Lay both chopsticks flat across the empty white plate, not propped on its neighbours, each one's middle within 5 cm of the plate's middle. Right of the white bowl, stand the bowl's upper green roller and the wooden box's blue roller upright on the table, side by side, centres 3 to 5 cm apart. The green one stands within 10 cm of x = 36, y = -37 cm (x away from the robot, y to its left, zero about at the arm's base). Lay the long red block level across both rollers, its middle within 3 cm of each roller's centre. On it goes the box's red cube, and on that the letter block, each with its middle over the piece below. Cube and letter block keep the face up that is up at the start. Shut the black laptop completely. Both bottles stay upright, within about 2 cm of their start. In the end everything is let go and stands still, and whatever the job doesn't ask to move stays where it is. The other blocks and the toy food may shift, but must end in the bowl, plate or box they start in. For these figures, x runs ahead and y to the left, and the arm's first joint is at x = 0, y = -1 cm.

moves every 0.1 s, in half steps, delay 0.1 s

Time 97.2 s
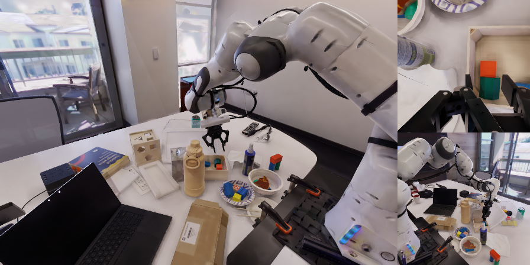C527 R524633456526592472404526494041e540502382

R477534513508490496500
R481532515508492498500
R487532515506494498500
R487530515506494500500
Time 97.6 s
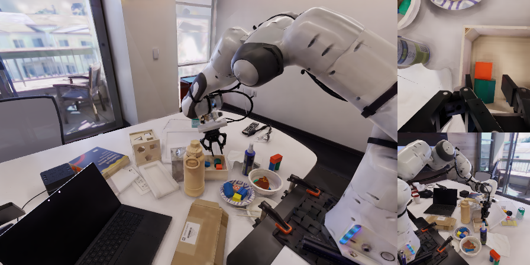C527 R522636455529592474404527491041e539505381

R487528515506494500500
R485528513506494500500
R485526513506494500500
R485522513506494500500
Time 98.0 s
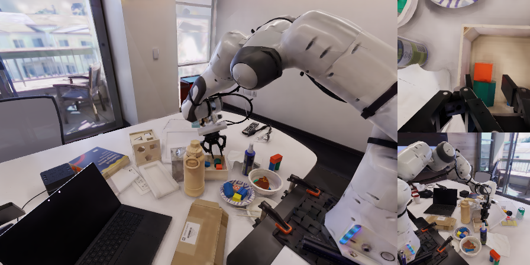C527 R522639455529592474404528490041e538506382

R485516515506496500500
R485512517506496500500
R487510517506496500500
R487510517506496500500
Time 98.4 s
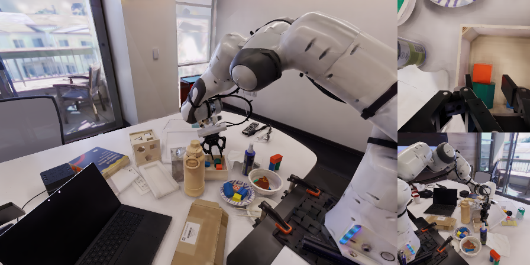C527 R522640455530592475405528490041e538507381

R487510517506496500500
R489508513
R493506510
R496504506
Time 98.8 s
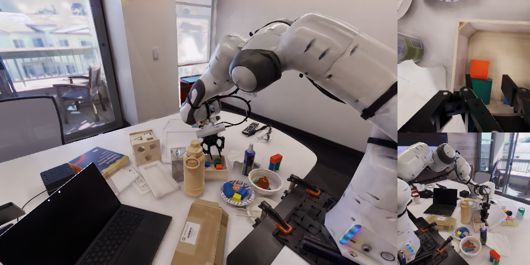C527 R521641456531593478405529489041e538508382

R500502504
hold
hold
hold
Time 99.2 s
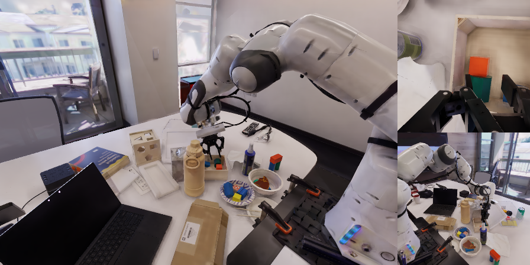C527 R521641457530593478405529489041e538508382

hold
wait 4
R506512496502504500500
R510526491502508500500
R515542487502508500500
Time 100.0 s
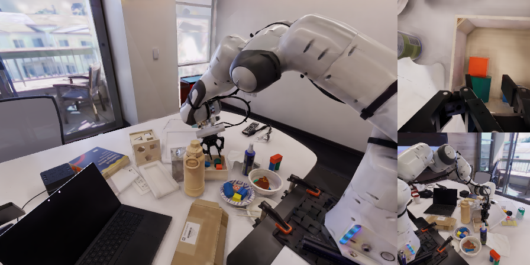C527 R521642457530593478405529490041e538509382

R517550485502506500500
R515544487
R511538487
R509532490500506504500
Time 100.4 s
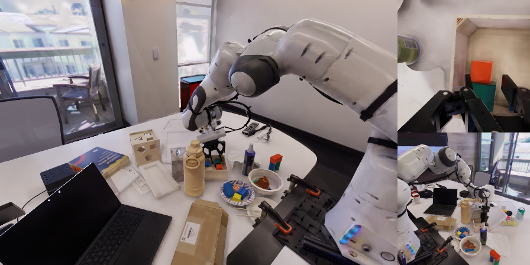C527 R523648456532592479405530491041e538511383

R507528490500506504500
R507526490500506504500
R505520490500506504500
R503518490498506504500
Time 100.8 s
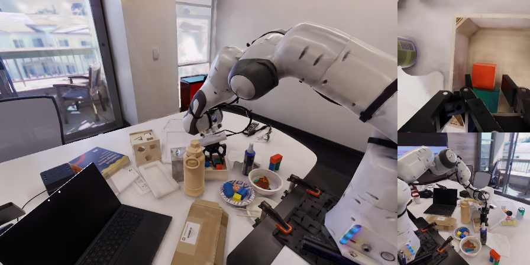C527 R524652455532592479405531492041e537513383

R503520490498504504500
R503520490498504504500
R504518492500504504500
R502514494500504504500
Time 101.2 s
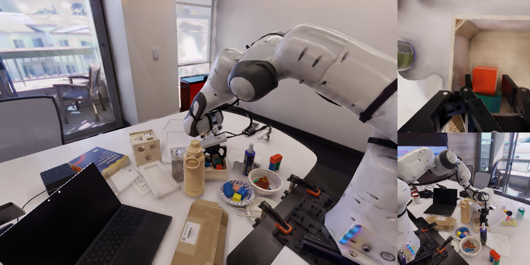C527 R525654454532592479405531492041e537514383

R502510496500504504500
R500506496498506504500
R500504496498506504500
R500504496498506504500
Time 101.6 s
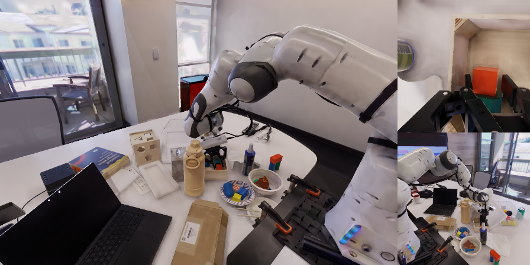C527 R525654454532592479405531492041e537515383

R502504496
R502502496
R502502496
hold
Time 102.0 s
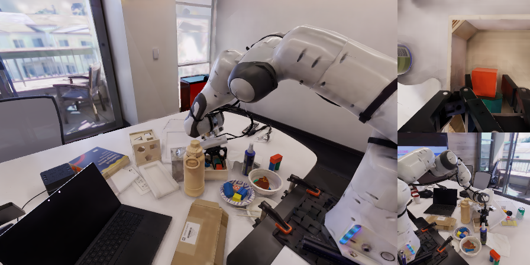C527 R525655454530593478405529494041e537515384

hold
hold
hold
R500498500500498502460
R500498500500498502460
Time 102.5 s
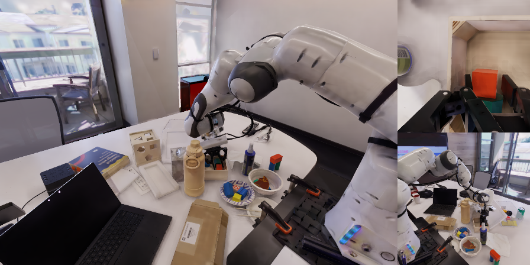C527 R525655453530593477405529494040e537515384

R500498500500498500462
R500498500500498500467
R500498500500500500467
R500498500502500500467
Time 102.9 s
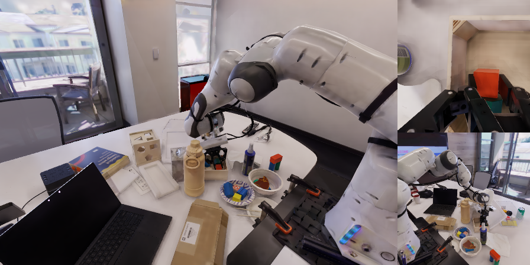C527 R525655454529593477404529493033e537515384

hold
hold
hold
hold
R500486498
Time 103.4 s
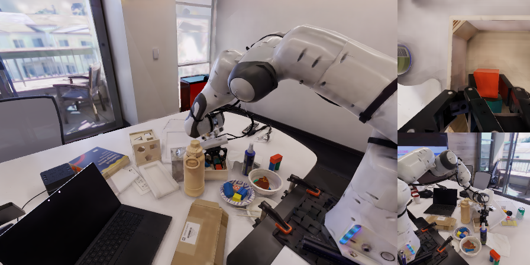C527 R525655454529593478404529493033e537514383

R500474496
R500452492
R501432488
R501420486
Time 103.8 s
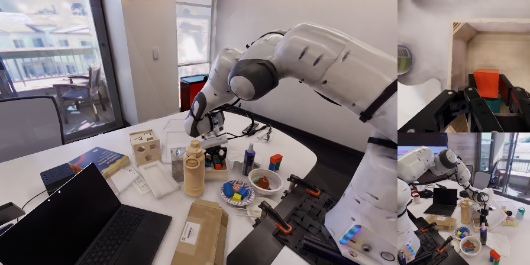C527 R524652453529593479404528494033e537511382

R503414482
R507434484
R511456483
R513474487494498496490
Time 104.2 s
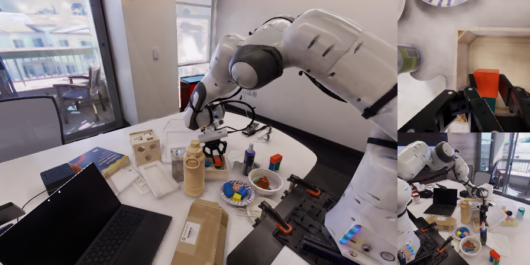C527 R523643452527594480404527495033e537505379

R516486491494498494490
R514488495496498494490
R512488497496498496490
R508488500
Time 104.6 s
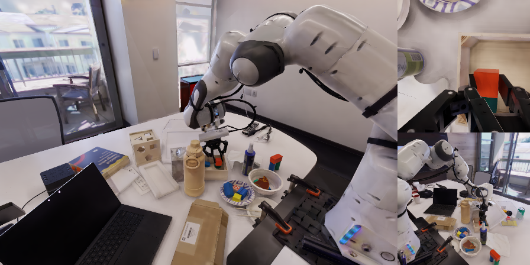C527 R524643451528594479404527494033e537503379

R506490500
R502492500
R500496500
hold
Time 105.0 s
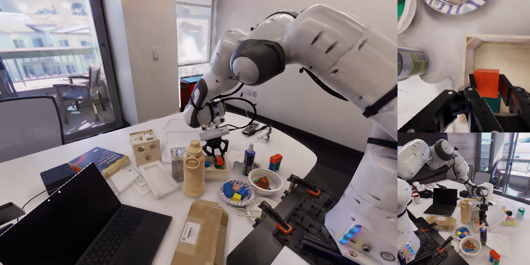C527 R525641451529593478404529493033e537503379

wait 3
R501480510502498500490
R501456518506496500490
R518440529506492500490
R534432532506488502490
